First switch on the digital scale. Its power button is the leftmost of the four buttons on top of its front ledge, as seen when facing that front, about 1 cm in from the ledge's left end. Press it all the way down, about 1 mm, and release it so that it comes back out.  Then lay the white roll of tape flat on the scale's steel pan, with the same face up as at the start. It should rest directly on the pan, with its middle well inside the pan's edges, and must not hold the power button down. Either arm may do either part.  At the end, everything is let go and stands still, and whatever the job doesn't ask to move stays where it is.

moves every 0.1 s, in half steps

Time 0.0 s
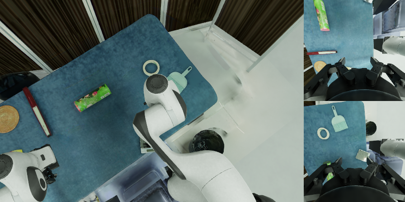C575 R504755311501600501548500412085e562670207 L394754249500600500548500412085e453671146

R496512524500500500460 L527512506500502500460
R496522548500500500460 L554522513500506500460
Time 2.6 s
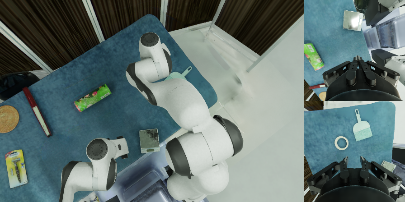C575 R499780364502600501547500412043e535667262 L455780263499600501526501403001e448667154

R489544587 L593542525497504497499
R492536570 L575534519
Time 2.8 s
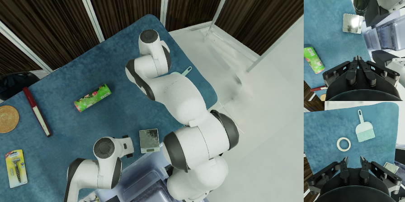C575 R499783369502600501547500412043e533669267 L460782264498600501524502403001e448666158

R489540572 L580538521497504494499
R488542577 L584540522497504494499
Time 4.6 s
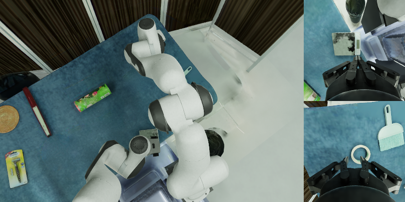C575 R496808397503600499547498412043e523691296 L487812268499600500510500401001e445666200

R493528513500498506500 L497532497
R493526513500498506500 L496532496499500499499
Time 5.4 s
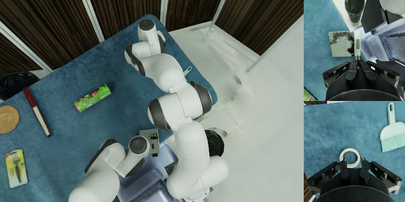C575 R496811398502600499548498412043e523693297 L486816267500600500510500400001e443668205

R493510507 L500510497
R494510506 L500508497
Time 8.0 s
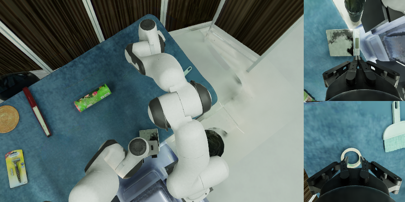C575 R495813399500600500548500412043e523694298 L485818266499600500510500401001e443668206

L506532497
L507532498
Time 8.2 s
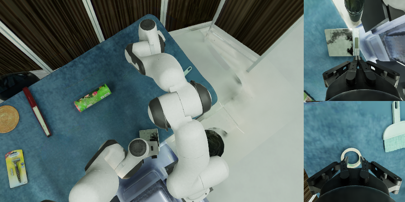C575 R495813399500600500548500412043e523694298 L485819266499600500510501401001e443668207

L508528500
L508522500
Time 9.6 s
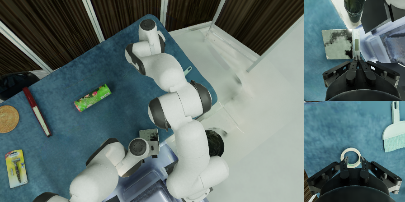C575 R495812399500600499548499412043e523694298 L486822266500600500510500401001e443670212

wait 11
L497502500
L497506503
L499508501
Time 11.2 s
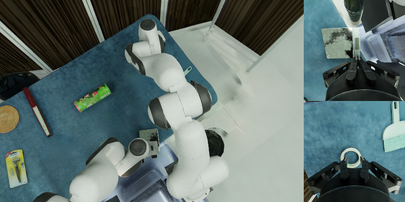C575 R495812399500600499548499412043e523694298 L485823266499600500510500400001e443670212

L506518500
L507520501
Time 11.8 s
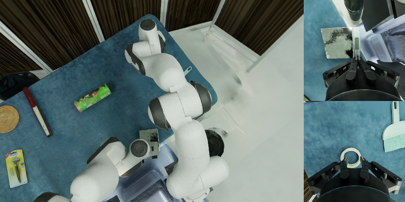C575 R495812399500600499548499412043e523694298 L485823266498600501510501400001e443670212

L507522501497500494499
L507522501497500494499
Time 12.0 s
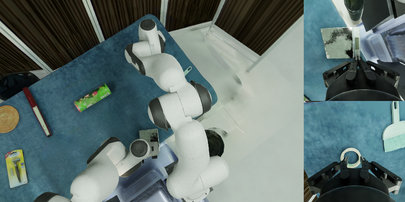C575 R495812399500600499548499412043e523694298 L485823266498600501509502400001e443670212

L507522501497500494499
L507522501497498494499
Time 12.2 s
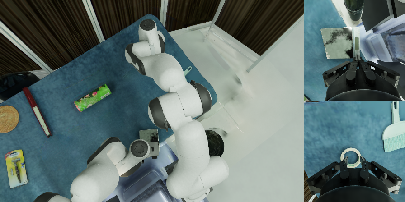C575 R495812399500600499548499412043e523694298 L485823266497600501509502400001e443670212

L507522501497498494499
R494502506 L507492501497498494499
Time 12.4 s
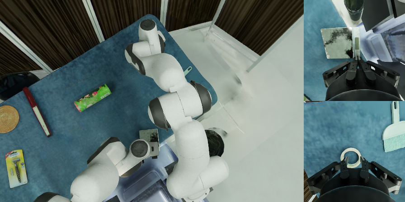C575 R495812399500600499548499412043e523694298 L485823266497600502509502400001e443670212

R490502510 L507462501497498494499
R485502516 L507432501497498494499
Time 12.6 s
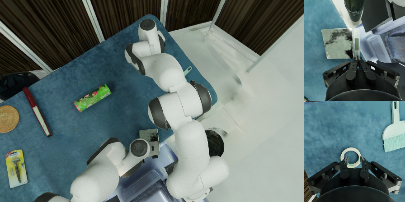C575 R495812399500600499548499413043e523694298 L486822266499600500511500401001e443670210

R486502517 L501430501
R484506523 L482416499
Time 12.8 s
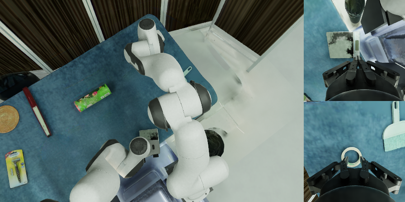C575 R494811399500600499549499413043e523694298 L487817266500600499512499401001e444668205

R484510526 L464412494
R481514529 L452406487
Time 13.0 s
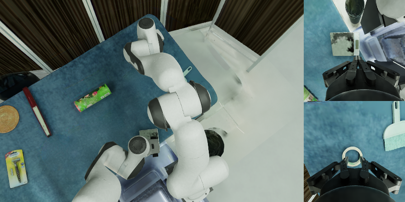C575 R493811400500600499549499413043e523694298 L486811266501600499512499401001e445666198

R484514526 L453426488
R482516527 L440436484503504503499
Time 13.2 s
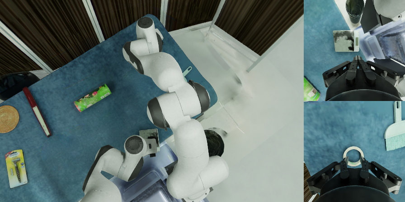C575 R492811401500600499549499413043e522695299 L483805266500600499512499401001e447664189

R481516529 L430446478
R481516532 L417448474
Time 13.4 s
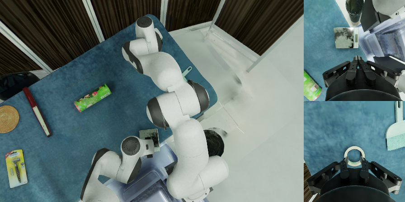C575 R491811402500600499549499413043e522696300 L479801265499600499511499401001e447663182

R484514529 L429458479
R482516530 L429456476
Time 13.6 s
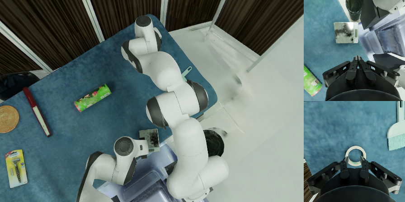C575 R491811403500600499549499413043e521697300 L473798264499600499512499401001e448663176

R481518529 L430454475
R480520530 L423450471503504497499
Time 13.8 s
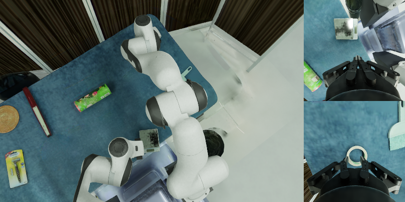C575 R490812404500600499549499413043e521699301 L467795263498600499512499401001e448664171

R482520527 L439458475503504497499
R484524526 L437456473503504497499
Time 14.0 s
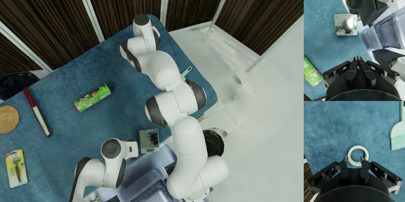C575 R489812405500600499549499413043e520700302 L462792262498600499512499401001e447664165

R484526526 L436456472501504496499
R484528526 L429452471501504496499
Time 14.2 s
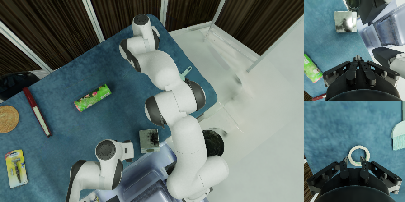C575 R488813406500600499549499413043e520701302 L457789260498600499512499401001e447665160

R485524524 L440460476501504496499
R485526522 L437460476503504497499
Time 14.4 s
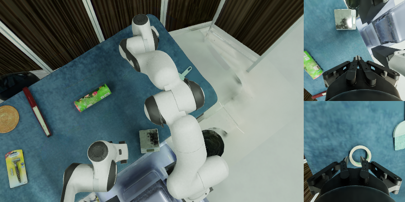C575 R487814407501600499549499413043e520703303 L453786259500600499512499401001e447666155

R486528520 L429458476
R486532520 L416454475
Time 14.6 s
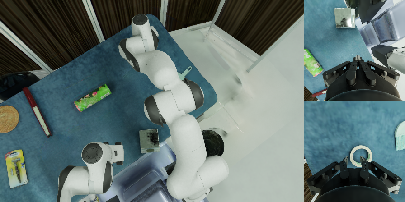C575 R487815408501600499549499413043e519704304 L449783258500600499512499401001e447667151

R488528519 L426462479
R489530517 L424460478
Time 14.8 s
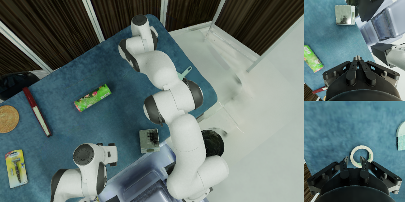C575 R487817408501600499549499413043e519705304 L443780257500600499512499401001e448669148

R489532517 L423460476
R490532516 L416458475
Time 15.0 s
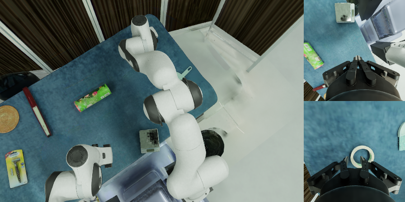C575 R486818408501600499549499413043e519706305 L438777255500600499512499401001e448670145

R490530516 L429464479e533524465
R490528516 L436466480e533520471
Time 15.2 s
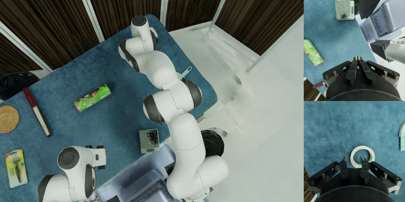C575 R486820408501600499549498413043e518707305 L433774254500600500512500401001e449672142

R490526516 L444470483
R490524516 L450472486
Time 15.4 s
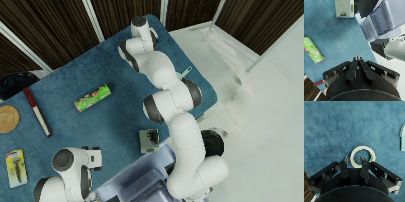C575 R486820408501600498549498413043e518708306 L430772253500600500512500401001e451673141

R490524516 L456474488
R490522516 L462478491
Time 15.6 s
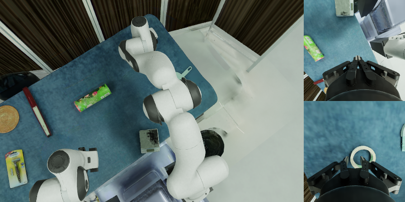C575 R486821408501600498549498413043e518708306 L427771252500600500512500401001e452673139

R490520516 L467480494
R490520516 L472482495
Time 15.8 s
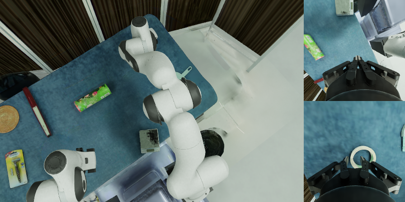C575 R486822408501600498549497413043e518708306 L425770251500600500512500401001e452674139

R490518516 L474482495
R492518514 L474482495
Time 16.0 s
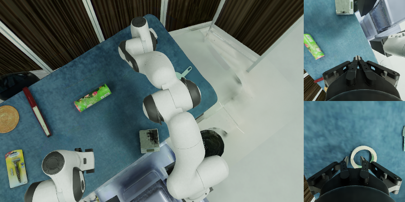C575 R486823408501600498549497413043e518709306 L424769251500600500512500401001e452674139

R493516516 L474482495
R495512514 L476486496
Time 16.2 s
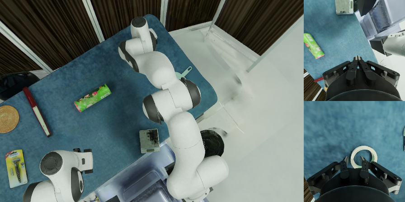C575 R486823408501600498549497413043e518710306 L423768251500600500512500401001e452674138

R495510514 L482488496
R495510514 L486492498
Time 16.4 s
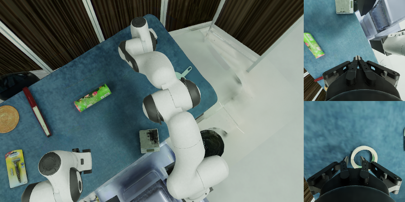C575 R486823409501600498549498413043e518710307 L422768251500600500512500401001e453674138

R493510513 L490492499
R495508511 L490494499
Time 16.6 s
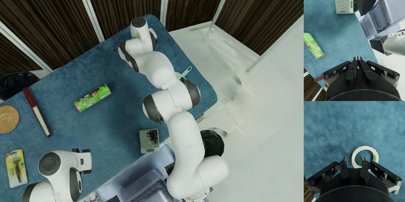C575 R485824409501600499549498413043e518710307 L422768251500600500512500401001e453674138

R497508509 L490494499
R500504506 L492494500
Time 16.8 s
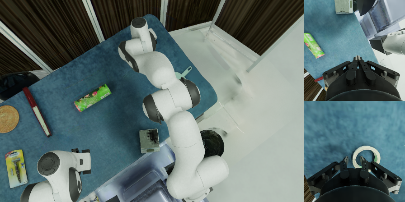C575 R485824410500600499548499412043e518711307 L421768251500600500511500401001e453674139

L494496500
hold
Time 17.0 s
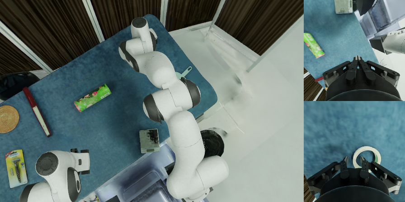C575 R485825410500600499548499412043e518711307 L420767250500600500510500401001e453674139

hold
R500498497
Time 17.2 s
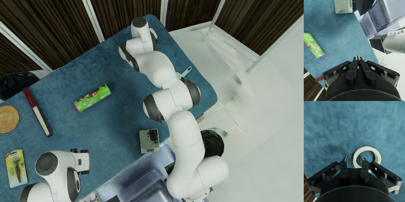C575 R485825411500600499548500412043e518711307 L420767250500600500510500400001e454674139

R500498497
R501498496
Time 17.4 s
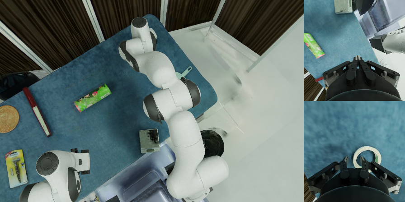C575 R485825411500600499548500412043e518711307 L420767251500600500510500400001e454674139

R501498496
R501498496
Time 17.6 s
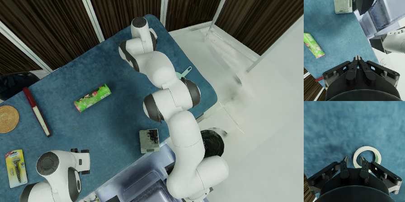C575 R485825411500600499548500412043e518711307 L420767251500600500510500400001e454674139

R501498496
R501498496
R501498496
R501498496
R501498496
R501498496
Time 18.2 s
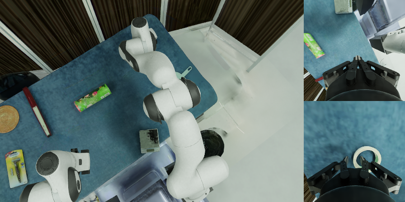C575 R485825411500600499548500412043e518711307 L421767251500600500510500400001e454674139

R501498496
R501498496
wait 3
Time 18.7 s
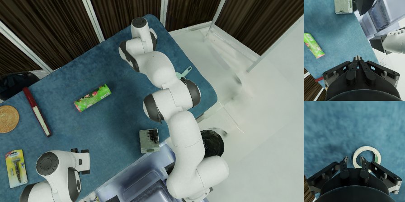C575 R485825410500600499548499412043e518711307 L421767251500600500510500400001e454674139

hold
hold
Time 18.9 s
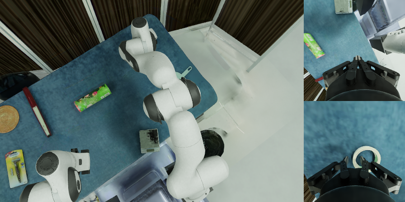C575 R485824410500600499548499412043e518711307 L421767251500600500510500400001e454674139

hold
hold
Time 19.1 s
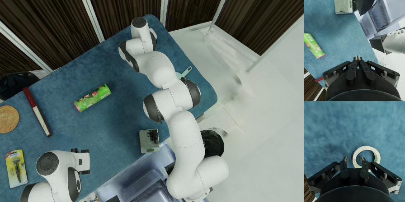C575 R485824410500600499548499412043e518711307 L421767251500600500510500400001e454674139

hold
hold
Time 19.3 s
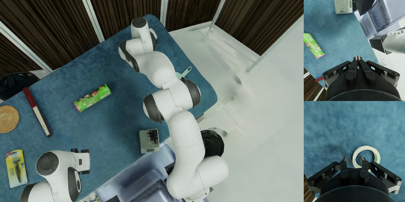C575 R485824410500600499548499412043e518711307 L421767251500600500510500400001e454674139

R501502501501500499460
R500502503501500499460
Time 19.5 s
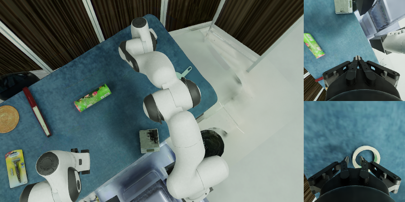C575 R485824410500600499548499412035e518711307 L421767251500600500510500400001e454674139

R500502503501500499460
R502500504501500499470
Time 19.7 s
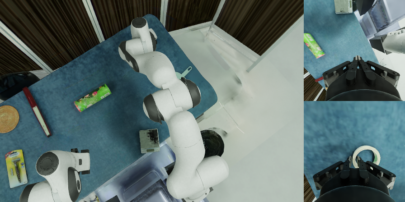C575 R485824410500600499548499412016e518711307 L421767251500600500510500400001e454674139

R503500503501500499480
R503502503500500500488
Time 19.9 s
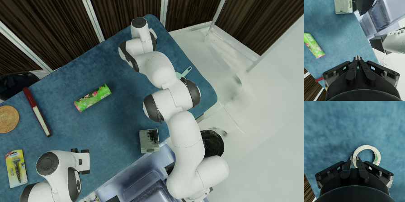C575 R485824410500600499548499412012e518711307 L421767251500600500510500400001e454674139

R501502501500500500488
R501502501500500500488
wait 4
R501456490
R502412480
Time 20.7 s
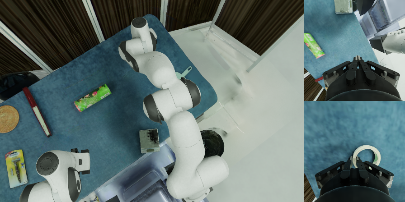C575 R485823410500600500548500412012e518710307 L421767251500600500510500401001e454674139

R503404450
R505412419
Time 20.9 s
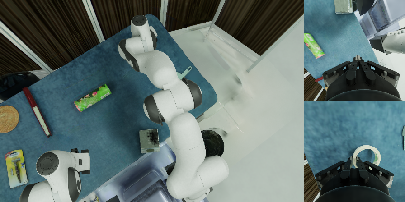C575 R485816409499600501548501412012e519705304 L421767251500600500510500401001e454674139

R509432392
R509460406
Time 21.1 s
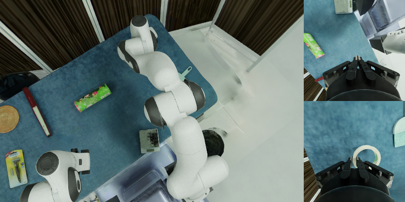C575 R485812403499600500549500413012e520699300 L421767251500600500510500401001e454674139

R509478404
R510488402
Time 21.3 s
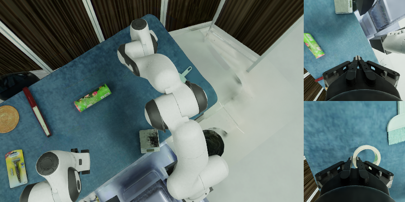C575 R485811397499600499549500413012e520694297 L421767251500600500510500401001e454674139

R511494392
R509492412
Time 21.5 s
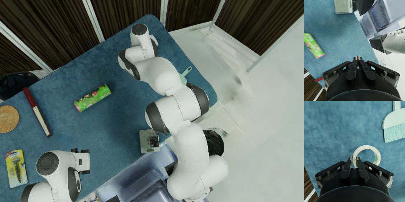C575 R486811391500600499549499413012e521690294 L421767251500600500510500401001e454674139

R509488409
R509484406
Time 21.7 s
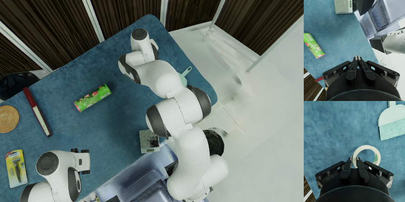C575 R486811385500600499549499413012e521687291 L421767251500600500510500401001e454674139

R509484398
R506484415
